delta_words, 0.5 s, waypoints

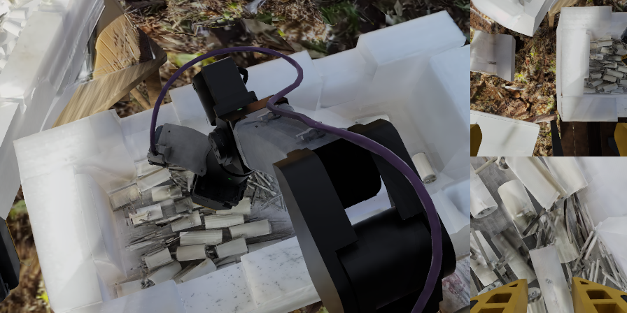R -37 849 353, -31 94 12, 25 -4 97, 28. L -246 509 139, -14 88 45, 94 -2 34, 93. Camera 887, 0 91 42, 100 0 0

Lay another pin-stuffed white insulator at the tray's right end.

R left 1 down 7 away 3 tipaway 1 open 1 L right 0 tipaway 0
